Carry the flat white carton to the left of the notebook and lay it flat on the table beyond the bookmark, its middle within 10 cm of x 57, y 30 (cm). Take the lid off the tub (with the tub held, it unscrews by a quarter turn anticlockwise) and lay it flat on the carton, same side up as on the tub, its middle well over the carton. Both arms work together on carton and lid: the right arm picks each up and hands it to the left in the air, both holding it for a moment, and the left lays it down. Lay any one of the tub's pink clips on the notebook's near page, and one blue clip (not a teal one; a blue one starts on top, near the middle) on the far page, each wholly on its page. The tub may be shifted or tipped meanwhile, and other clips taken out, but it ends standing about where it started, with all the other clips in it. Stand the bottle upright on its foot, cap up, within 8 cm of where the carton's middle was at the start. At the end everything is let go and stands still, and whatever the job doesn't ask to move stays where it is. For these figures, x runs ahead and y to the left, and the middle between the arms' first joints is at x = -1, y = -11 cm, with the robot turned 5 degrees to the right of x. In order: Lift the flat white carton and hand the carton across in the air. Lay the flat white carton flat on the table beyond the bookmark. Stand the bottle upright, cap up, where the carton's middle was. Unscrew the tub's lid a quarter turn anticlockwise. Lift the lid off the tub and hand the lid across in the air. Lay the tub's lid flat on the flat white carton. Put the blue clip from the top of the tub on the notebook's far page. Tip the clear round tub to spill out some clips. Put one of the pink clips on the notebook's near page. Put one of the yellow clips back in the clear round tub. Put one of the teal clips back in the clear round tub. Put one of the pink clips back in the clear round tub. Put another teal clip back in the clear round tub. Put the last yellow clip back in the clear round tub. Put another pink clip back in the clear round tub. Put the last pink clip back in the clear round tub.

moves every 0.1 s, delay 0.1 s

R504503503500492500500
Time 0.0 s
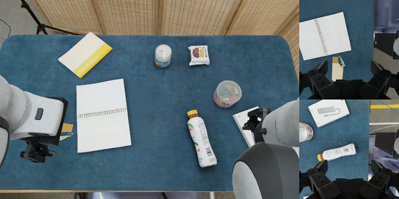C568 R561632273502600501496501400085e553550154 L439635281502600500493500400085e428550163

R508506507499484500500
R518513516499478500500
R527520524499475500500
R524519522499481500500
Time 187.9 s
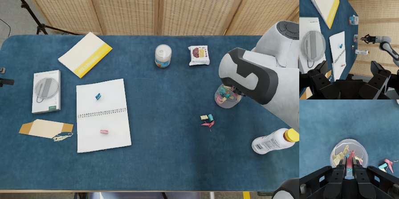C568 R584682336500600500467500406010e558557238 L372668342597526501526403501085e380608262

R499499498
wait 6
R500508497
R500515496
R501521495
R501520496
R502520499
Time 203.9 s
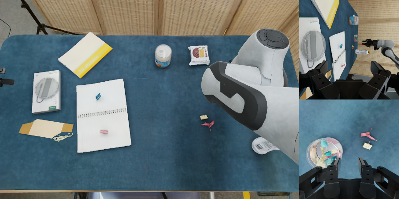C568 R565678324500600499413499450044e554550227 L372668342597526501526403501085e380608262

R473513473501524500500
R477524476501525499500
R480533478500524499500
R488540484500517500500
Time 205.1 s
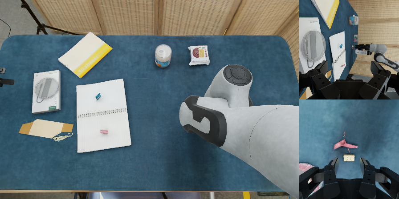C568 R555698314502600500402502479044e548554233 L372668342597526501526403501085e380608262

R499514504
R499514504
R499515505
R499516505
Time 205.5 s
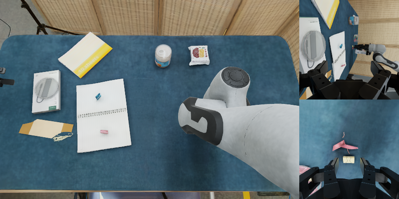C568 R555700314502600500402502479044e548555235 L372668342597526501526403501085e380608262

R500516505
R500514505
R500511505
R500509506
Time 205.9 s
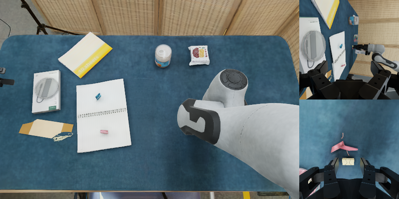C568 R555702313502600500402502480044e547555236 L372668342597526501526403501085e380608262

R500507506
R500507506
R500507506
R500507505
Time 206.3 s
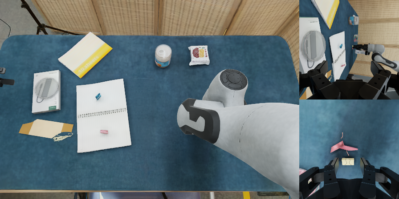C568 R555703314501600500402501480044e548556237 L372668342597526501526403501085e380608262

R501506504
R500503502
hold
hold
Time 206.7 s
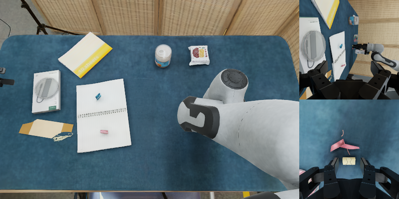C568 R555705315501600500402501480044e548557238 L372668342597526501526403501085e380608262

R499498500
R500498499
R500498499
R500498499
R500498499
R500498499
R500498499
R500498499
R500498499500500500460
R500498499500500500460
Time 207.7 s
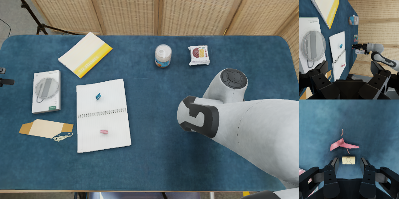C568 R555705315500600500402500480040e548557239 L372668342597526501526403501085e380608262

R500498499500500500460
R500498498500500500469
R500499498500500500477
R500499498500500500477
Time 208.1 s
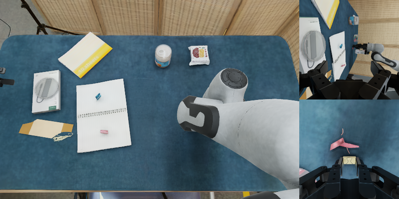C568 R555704316500600500402500480023e548557238 L372668342597526501526403501085e380608262

R500500497499500500477
R500500497
R500500497
R500500497
R500500498
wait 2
R500488499
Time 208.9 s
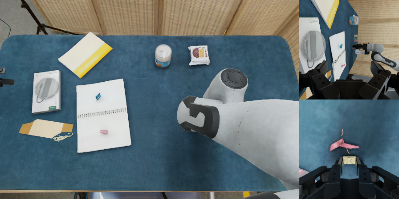C568 R555704315500600500402500480023e548557238 L372668342597526501526403501085e380608262

R500476500
R505455504500499500490
R510438507501498500490
R524433517501496499490
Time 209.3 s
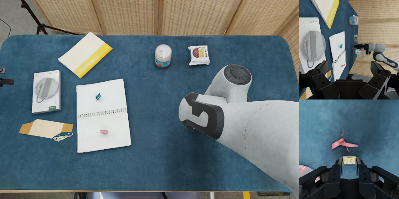C568 R556696316499600499402499479023e549554233 L372668342597526501526403501085e380608262

R535435526501494499490
R542453531500493498490
R546471534500493498490
R547486535499493497490
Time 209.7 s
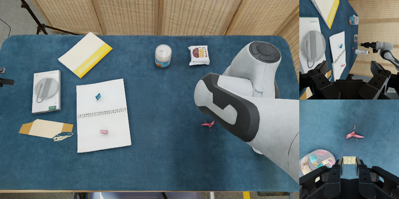C568 R565678322498600501403498475023e553549226 L372668342597526501526403501085e380608262

R534498527499495497490
R533508530498494497490
R534515533498494497490
R531516531498494498490
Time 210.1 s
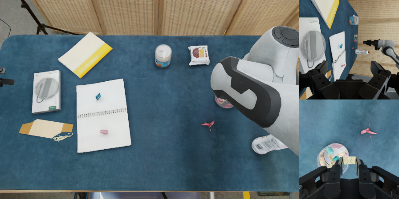C568 R574675327498600501405499469023e555551228 L372668342597526501526403501085e380608262

R528523529499496498490
R522528525499497499490
R514532518
R509534514
